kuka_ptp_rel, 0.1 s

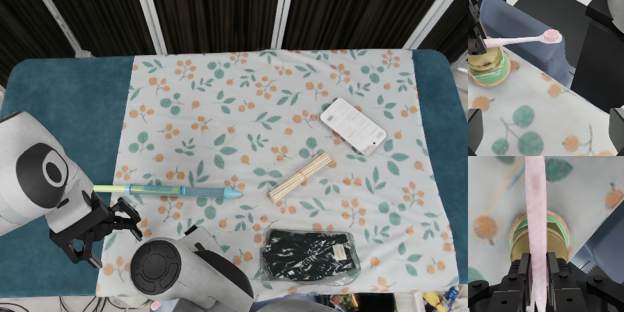R joints 21 5 34 -152 -6 156 64, 232 102 84, -1 0 -100, -75 -67 0, 11. L joints 40 -7 -31 -150 -19 108 122, 278 237 155, -49 -36 -79, -59 81 0, 85. Camera 211 0 863, 37 0 -93, 1 -100 0

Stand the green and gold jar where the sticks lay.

R: PTP_REL {A1 0.05, A2 0.46, A3 -0.28, A4 0.05, A5 -0.66, A6 0.32, A7 0.37}
R: GRIP(0.1)
L: GRIP(85.0)
